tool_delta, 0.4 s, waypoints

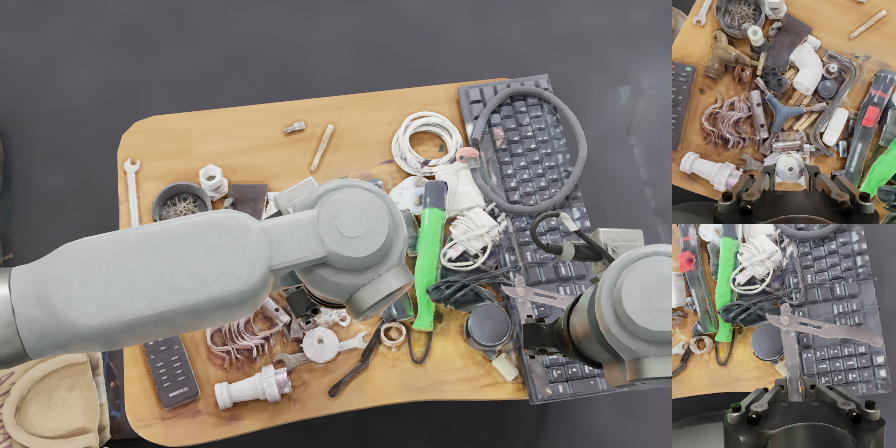R 220 910 218, -10 99 13, 99 10 1, 14. L -14 907 268, -8 99 11, 84 1 54, 28. Camera 1009, 0 93 37, 100 0 0

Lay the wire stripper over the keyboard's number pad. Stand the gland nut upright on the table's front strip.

R487531506499500511486 L448506495499500501472
